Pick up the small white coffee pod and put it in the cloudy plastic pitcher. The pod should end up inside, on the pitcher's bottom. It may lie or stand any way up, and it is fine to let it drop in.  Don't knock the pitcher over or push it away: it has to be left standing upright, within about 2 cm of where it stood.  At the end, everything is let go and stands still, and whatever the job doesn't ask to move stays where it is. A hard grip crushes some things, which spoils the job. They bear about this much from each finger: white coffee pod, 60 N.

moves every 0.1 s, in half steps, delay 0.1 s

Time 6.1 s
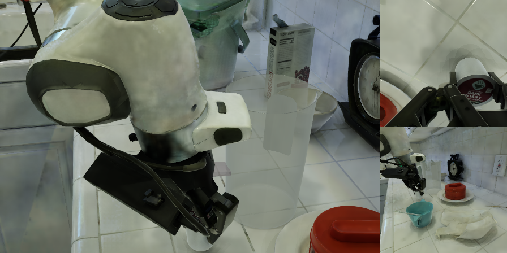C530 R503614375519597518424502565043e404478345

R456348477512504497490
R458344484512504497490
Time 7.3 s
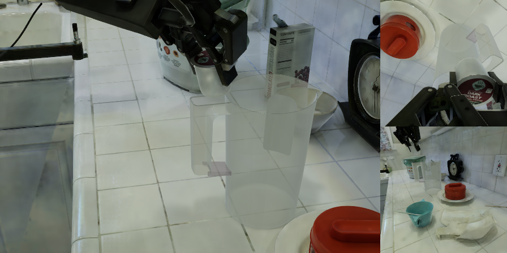C530 R508558381533590529429503570043e374477332

R566508567505500505490
R562510560505500503490
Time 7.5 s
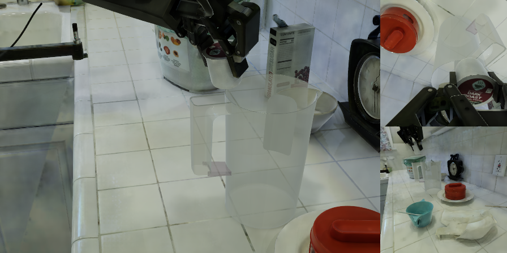C530 R511557385532590530429502570043e378476333

R548508547
R542506540504502501490
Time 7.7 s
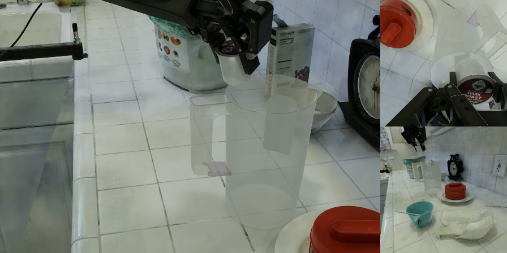C530 R515558388532590531429502570043e382476335

R535504536
R532504535506502500490
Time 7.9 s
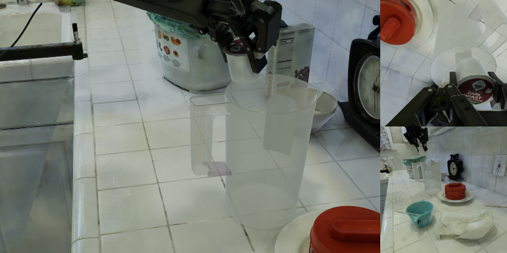C530 R517558390533589531429502570043e385476337

R528504534
R527504532
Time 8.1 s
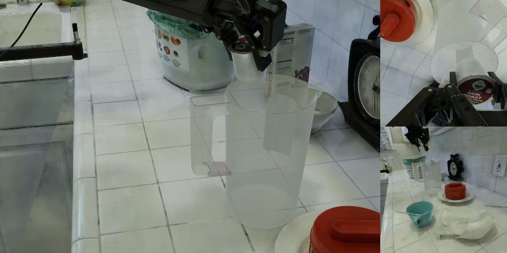C530 R519558392533589531429502571043e386476337

R525504531
R525506531
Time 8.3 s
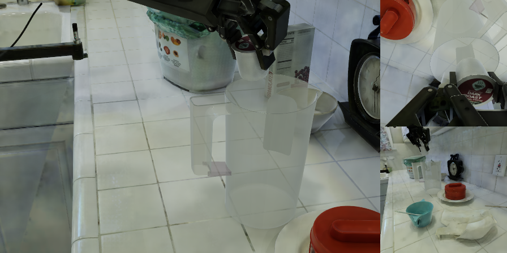C530 R520558393533589531429501571043e387476338

R524506529504500501490
R519506526
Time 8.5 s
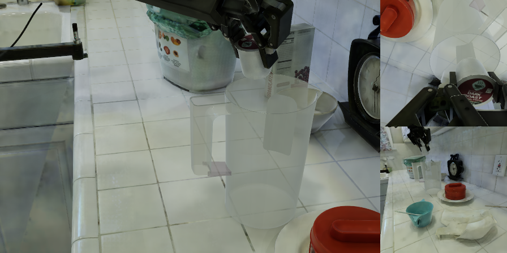C530 R521558394533589532429501571043e389476339

R516506521
R513506517
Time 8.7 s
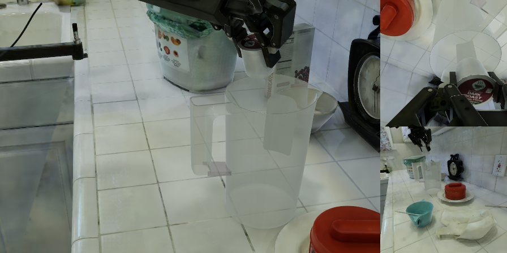C530 R522558394534589532430501571043e389476339

R510504516
R510504516
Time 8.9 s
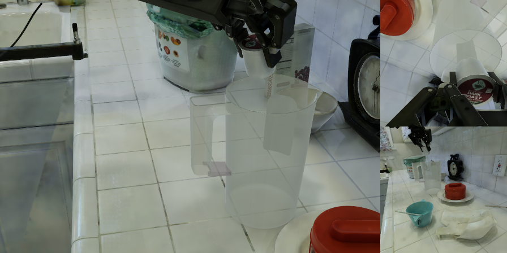C530 R522558395534589532430501571043e390476339

R509504516
R508504514
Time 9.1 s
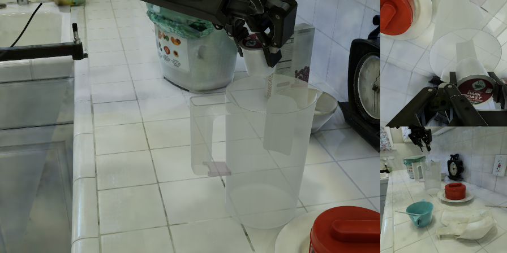C530 R522558395534588532430501571043e390476339

R508504508
R507502502
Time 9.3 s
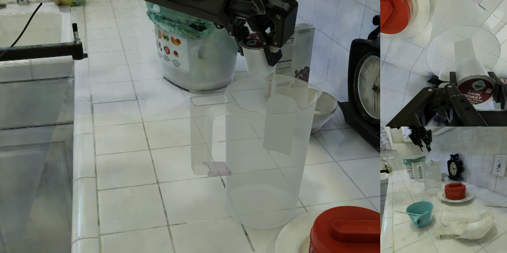C530 R523558397533588533430500571043e391476340

R503500497
R501500496
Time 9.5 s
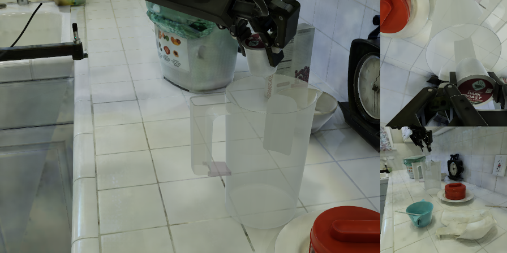C530 R523559397533588533430500571043e392476340

R497498497
R496498499
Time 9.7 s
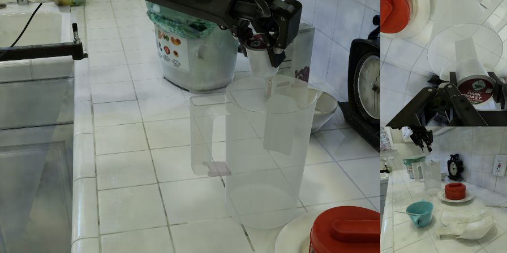C530 R524559397533588533430500571043e392476340

R496498499
R496498499
R496498499
R496498499
R496498499
R496498499
R496498499
R496500499
R496500499
R496500499
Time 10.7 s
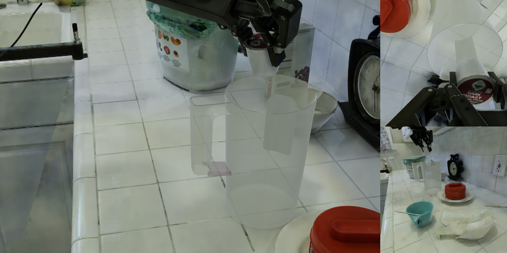C530 R524559397533588533429500571043e392476340

R496502499
R496502499
R496502499
R496502499
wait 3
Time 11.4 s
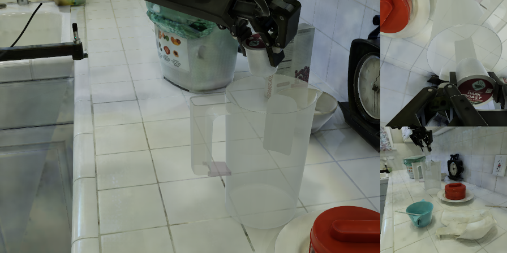C530 R523559397533588533429500571043e392476340

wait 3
R508530506
R514558515
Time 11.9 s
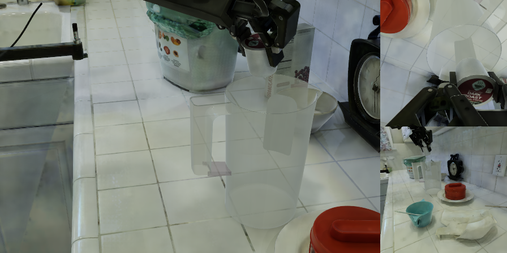C530 R523559397533588533429500571043e392476340

R521570517
R530580521
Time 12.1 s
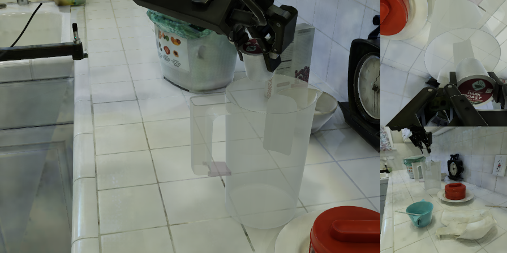C530 R522562397532588534429499571043e392476340

R537584523
R534562520499502498524
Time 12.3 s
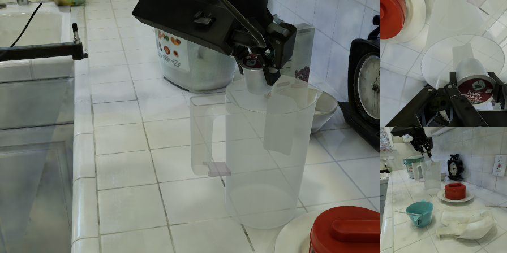C530 R523567398532588534429499571043e395476342

R528538513499502498524
R523518508499500498524
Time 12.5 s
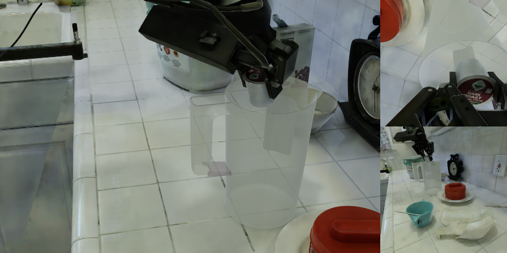C530 R524572400532589534429499571047e398477344

R519504507499500496517
R518500505499500496508
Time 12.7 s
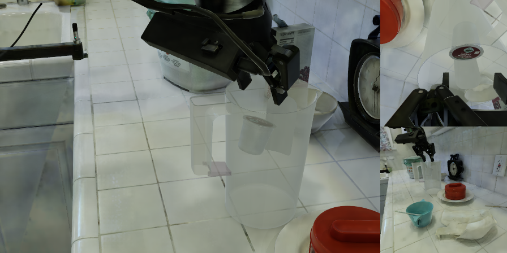C530 R525573400532589534429499571063e399477344

R518500505
R516502506
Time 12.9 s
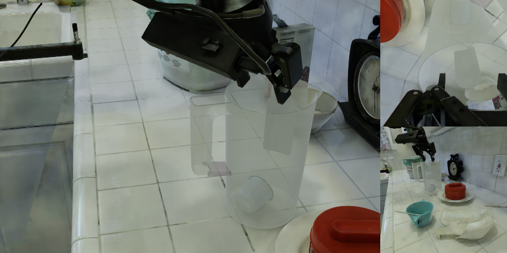C530 R525573400533588534429499571067e399477344

R514504505
R509506504
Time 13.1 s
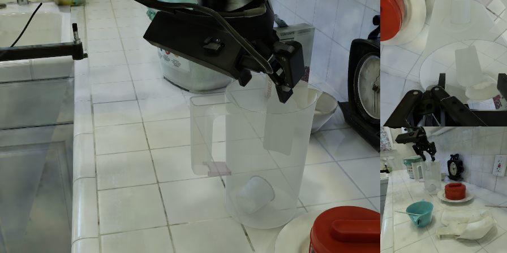C530 R526573400533588534429500571067e399477344

R507504502
hold
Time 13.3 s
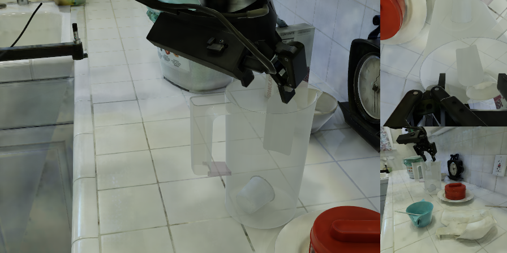C530 R527573400533588533429500571067e400477345

hold
R492474492
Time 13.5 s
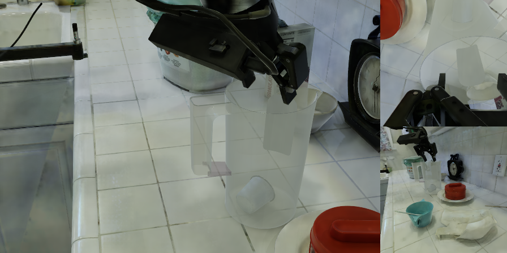C530 R527574401533588533429500571067e401477345

R481450482
R467416470
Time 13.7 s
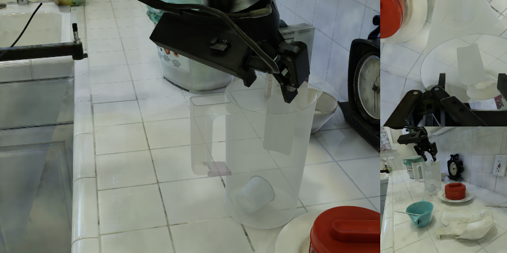C530 R528573401534588533429500571067e401477345

R451388457
R442380447500502506520
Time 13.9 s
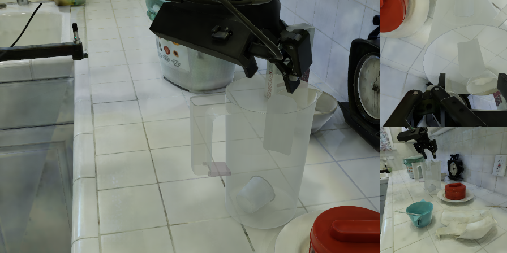C530 R528568400535587534429502570067e398477344

R438384446500504506520
R449424456500504506517
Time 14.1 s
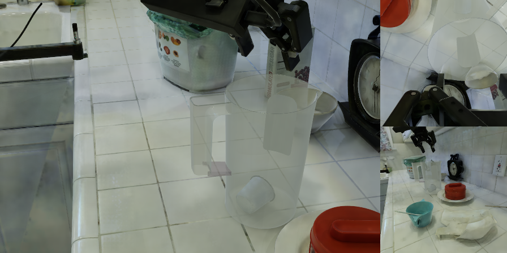C530 R525558398535587534428501569075e393476341

R460462467498504507508
R471492477498504507500
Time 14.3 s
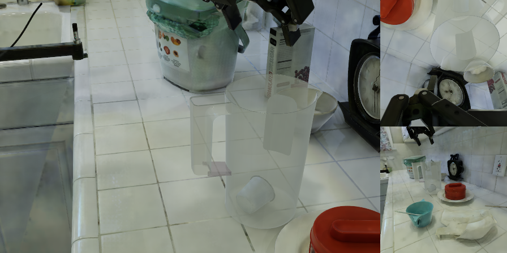C530 R523551396535587535428501569088e389476338

R476508482496506507500
R479510483496506507500
